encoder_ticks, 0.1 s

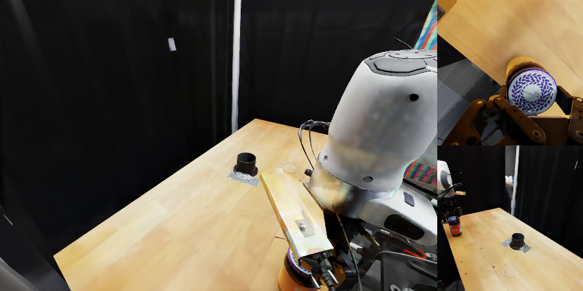R joints -7 23 56 -130 -33 141 -153, 350 409 121, 4 3 -100, 70 -71 1, 66. Camera 359 656 478, 56 -66 -50, -77 -64 -1
1970,2307,2681,567,1675,3655,309,66

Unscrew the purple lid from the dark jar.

1972,2311,2679,564,1673,3654,309,26
